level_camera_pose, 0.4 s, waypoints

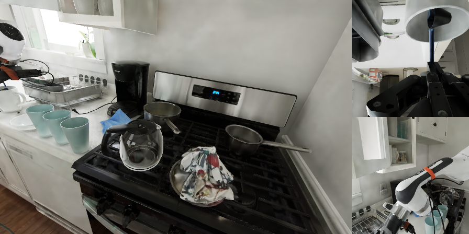R -879 231 752, -72 62 33, -42 0 -91, 4. Camera 423, 5 44 90, 99 -11 0
R280558438428562533458500409004

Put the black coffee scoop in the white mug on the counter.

R278568440428561532459500409000
